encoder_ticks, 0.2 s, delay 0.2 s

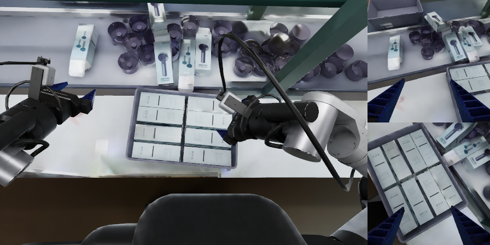R joints -43 -70 24 -135 -78 78 -83, 343 -137 255, 31 43 -85, 85 -52 5, 86. L joints 13 83 22 -138 59 51 54, 417 294 310, 76 -21 -61, -26 -96 0, 85. Camera 167 11 884, 25 -3 -97, 0 -100 3
1554,1250,2318,513,1158,2931,1106,86,2192,2991,2293,474,2717,2625,2661,85

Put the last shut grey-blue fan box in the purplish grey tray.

1715,1152,2157,475,1182,2819,1209,86,2192,2991,2293,474,2717,2625,2661,85
